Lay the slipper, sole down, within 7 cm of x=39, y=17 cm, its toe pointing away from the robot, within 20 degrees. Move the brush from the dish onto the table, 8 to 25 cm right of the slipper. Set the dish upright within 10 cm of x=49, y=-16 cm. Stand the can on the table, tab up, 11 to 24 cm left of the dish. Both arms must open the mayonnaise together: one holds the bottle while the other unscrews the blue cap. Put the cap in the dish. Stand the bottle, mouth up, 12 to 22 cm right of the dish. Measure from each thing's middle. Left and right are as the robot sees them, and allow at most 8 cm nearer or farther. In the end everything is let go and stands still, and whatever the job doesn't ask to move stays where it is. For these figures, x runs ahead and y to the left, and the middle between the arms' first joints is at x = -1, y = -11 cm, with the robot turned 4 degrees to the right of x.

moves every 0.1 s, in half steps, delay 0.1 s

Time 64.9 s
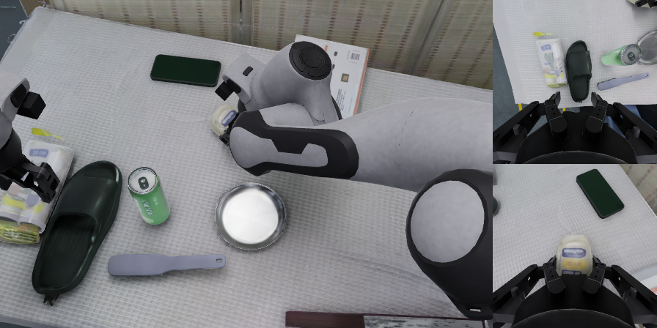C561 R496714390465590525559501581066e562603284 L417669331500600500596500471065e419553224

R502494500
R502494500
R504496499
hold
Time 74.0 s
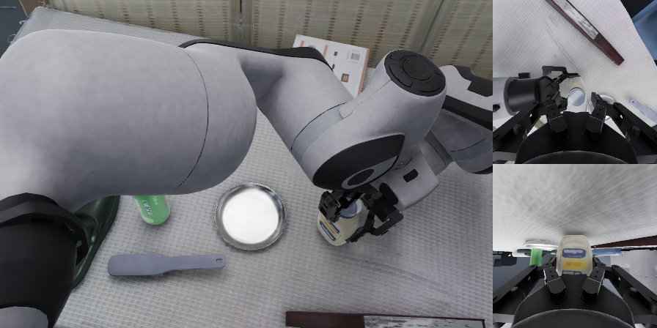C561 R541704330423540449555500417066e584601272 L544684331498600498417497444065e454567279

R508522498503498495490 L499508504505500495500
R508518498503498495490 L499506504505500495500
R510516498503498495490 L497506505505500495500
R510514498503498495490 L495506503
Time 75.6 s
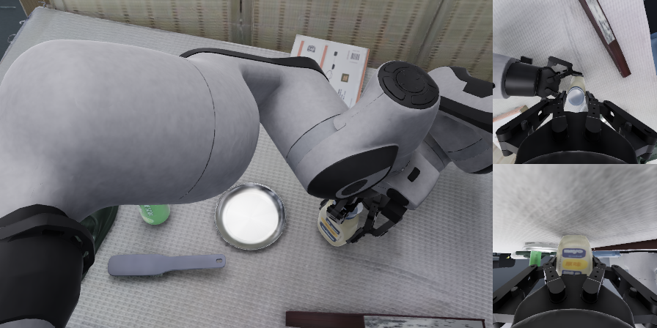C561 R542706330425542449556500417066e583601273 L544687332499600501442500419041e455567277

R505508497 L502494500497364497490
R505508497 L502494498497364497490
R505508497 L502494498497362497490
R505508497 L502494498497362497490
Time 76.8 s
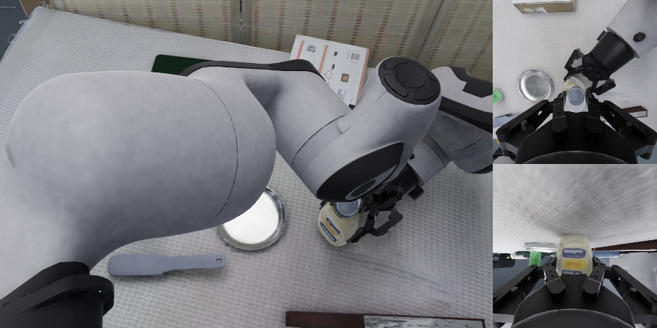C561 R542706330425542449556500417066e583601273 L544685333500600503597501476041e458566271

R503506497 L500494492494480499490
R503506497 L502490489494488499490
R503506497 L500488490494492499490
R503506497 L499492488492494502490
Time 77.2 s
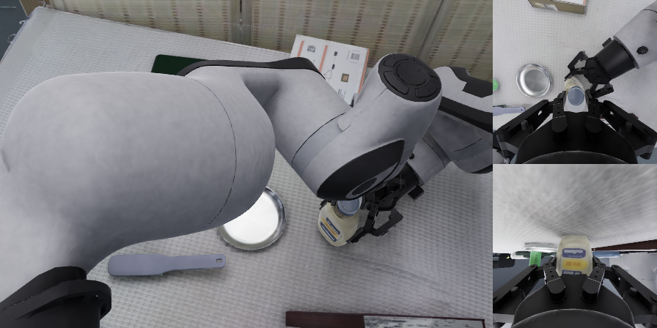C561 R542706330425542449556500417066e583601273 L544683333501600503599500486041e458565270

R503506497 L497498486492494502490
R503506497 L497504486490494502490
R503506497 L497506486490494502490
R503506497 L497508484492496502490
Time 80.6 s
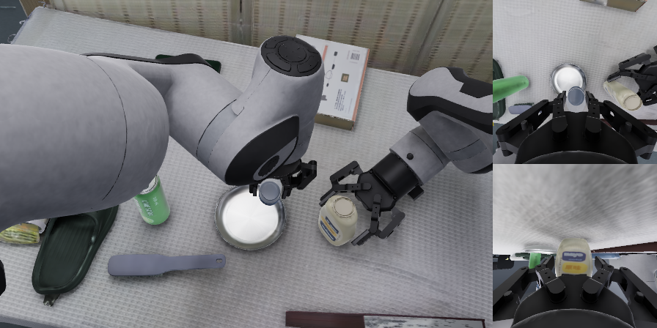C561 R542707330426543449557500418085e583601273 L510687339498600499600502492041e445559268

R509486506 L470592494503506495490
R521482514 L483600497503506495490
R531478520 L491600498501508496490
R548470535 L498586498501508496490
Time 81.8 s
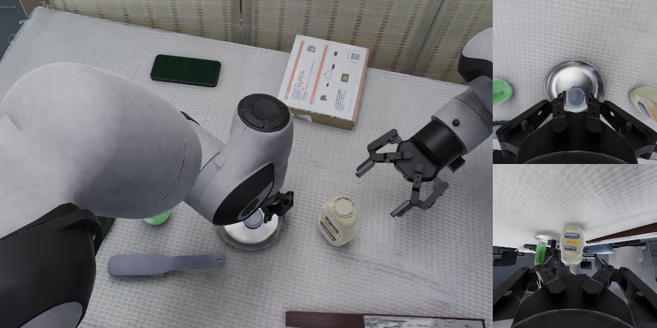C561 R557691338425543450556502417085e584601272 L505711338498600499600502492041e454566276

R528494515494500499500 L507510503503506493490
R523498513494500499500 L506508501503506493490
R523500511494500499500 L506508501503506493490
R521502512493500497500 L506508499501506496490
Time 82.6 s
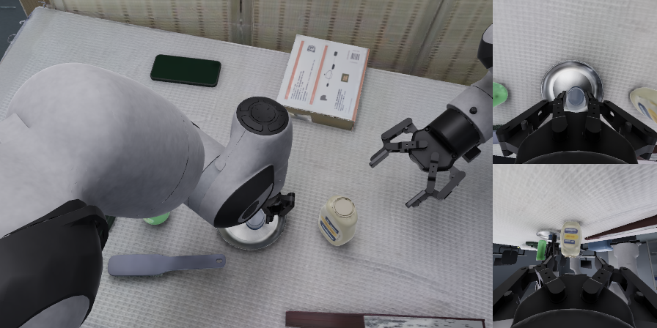C561 R562685339425543450556502417085e585602272 L506713338499600500600501490041e455567278

R512512508
R509514506
R509514506
R509514506 L499500496
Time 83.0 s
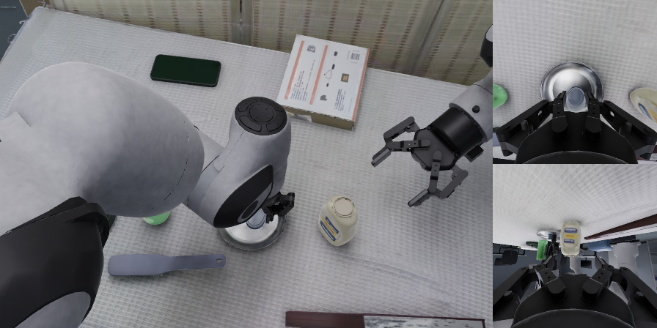C561 R563685339425543450556502417085e585603272 L506713339500600500599500489041e455567278

R509514506 L497500497
R508512507 L497500497
R505506505
R501502504
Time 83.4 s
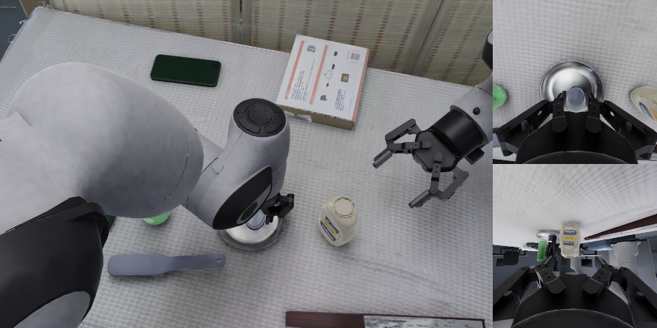C561 R564687340424541450555500417085e586605273 L506714338500600500599500489041e455567278

hold
R498496500
hold
hold
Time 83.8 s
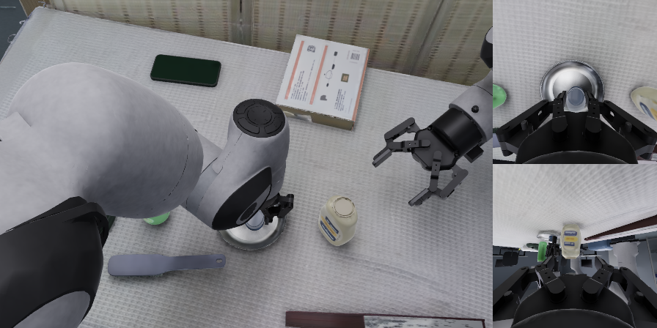C561 R564687341425542449556499417085e585606273 L505714338500600500599500489041e455567278

R501498496
R501498496
R501498496
hold
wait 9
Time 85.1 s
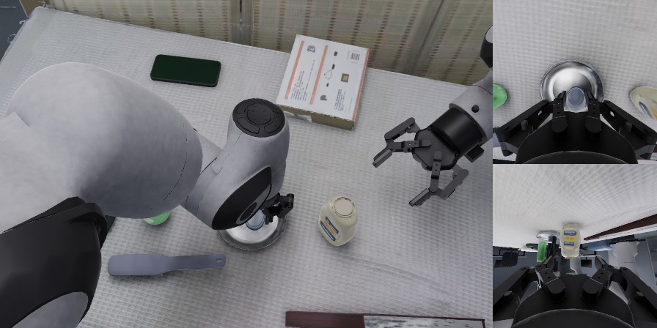C561 R564687340425542449556499417085e585606273 L505713338500600500599500489041e455567278

hold
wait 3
R499502504
R499502504
R499502504 L500498500500500500520
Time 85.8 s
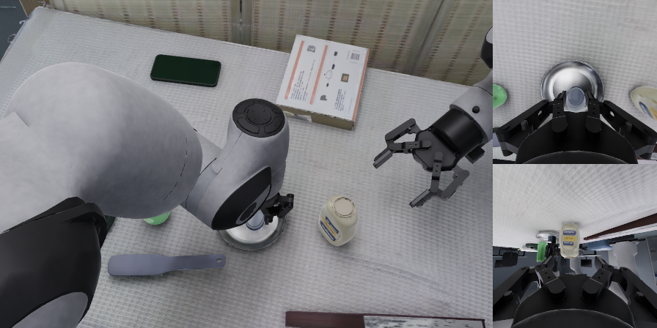C561 R564686340425542449556499417085e585605273 L505713338500600500599500489041e454567278

R499502504 L500498500500500500520
R499502504 L500498500500500500520
R499502504 L500500500500500500512
L500476498
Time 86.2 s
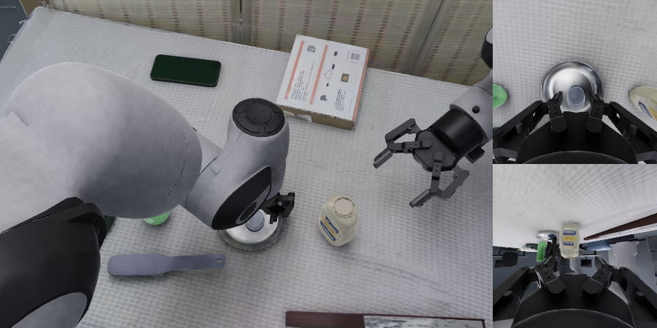C561 R564687340425542449556499417085e585605273 L506713338500600500599500489058e454567278

L500454498
L500412498
L497380497
L493366497
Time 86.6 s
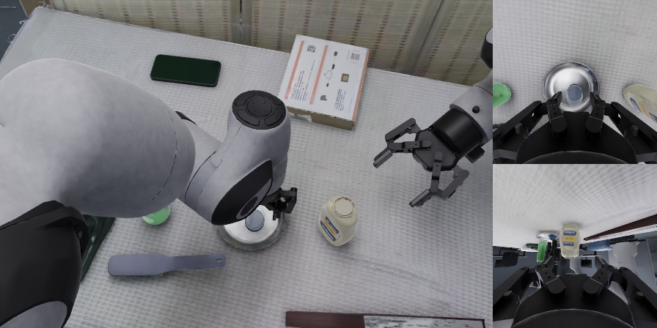C561 R564687340425542449556499417085e585605273 L507707338502600500599498489060e451564275

L489366498
L485408497
L485450497501498506500
L485486497502498508500
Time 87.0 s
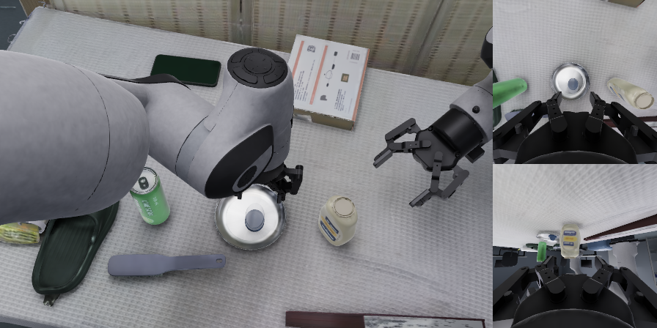C561 R564687340425542449556499417085e585605273 L507689338504600499599496488060e442558268

L487506499502498510500
L488510501502498510500
L491508504502498508500
L495504505501498506500
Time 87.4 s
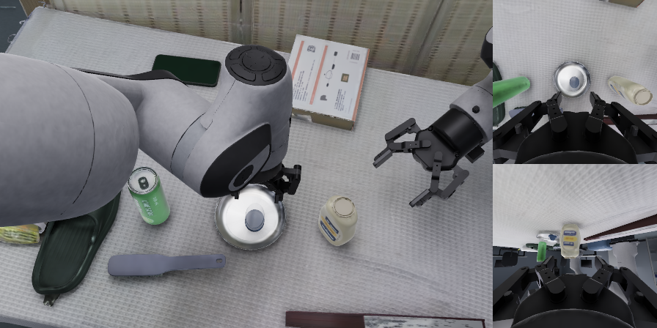C561 R564687340425542449556499417085e585605273 L506688337502600499599498488060e441557266

L497504507
L501504506
L503502505
L505502505
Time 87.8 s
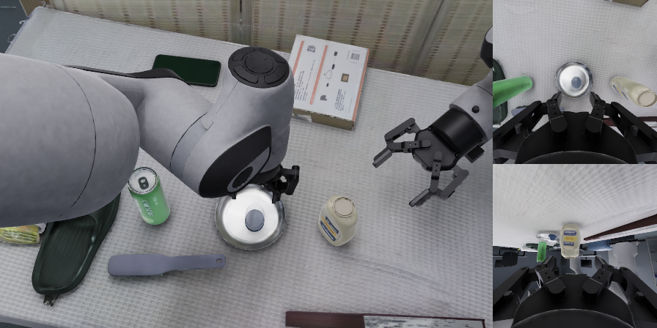C561 R564687340425542449556499417085e585605273 L505688338500600500599500489060e441557266

L505500505
L505500505
L503500503
hold
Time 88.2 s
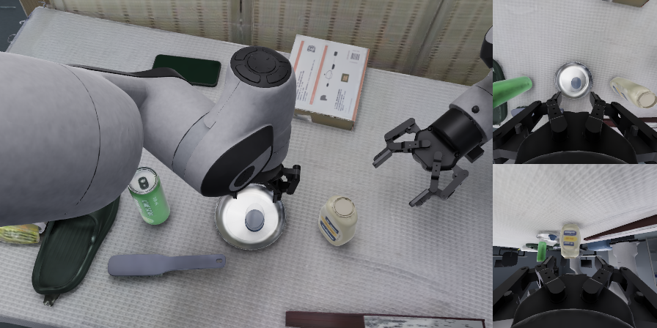C561 R564687340425542449556499417085e585605273 L505688338500600500599500489060e441557267

hold
hold
hold
hold
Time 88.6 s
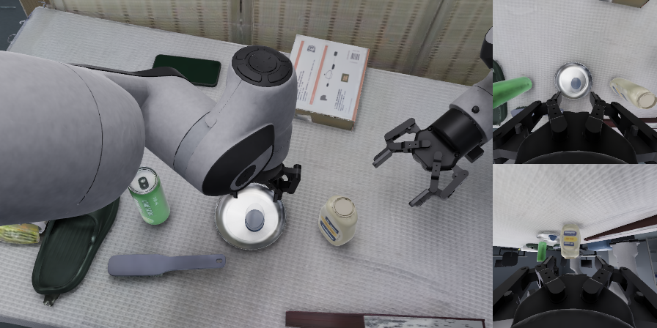C561 R564687340425542449556499417085e585606273 L506688338500600500599500489060e442557267

hold
hold
hold
hold
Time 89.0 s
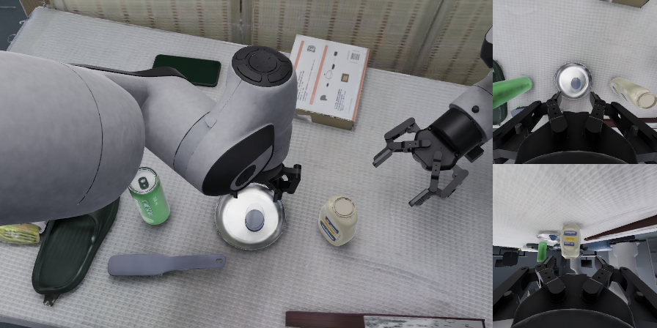C561 R564687340425542449556499417085e585606273 L506688338500600500599500489060e442557267

hold
hold
hold
hold
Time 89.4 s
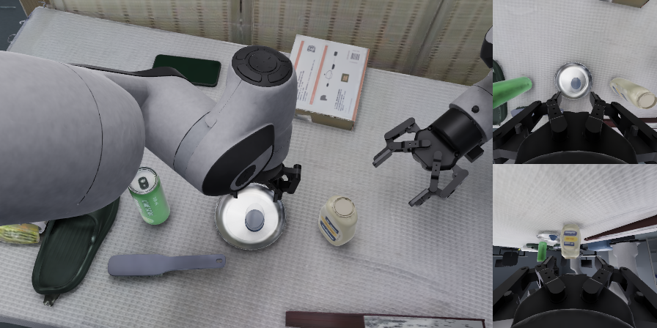C561 R564687340425542449556499417085e585606273 L506688338500600500599500489060e442557267

done
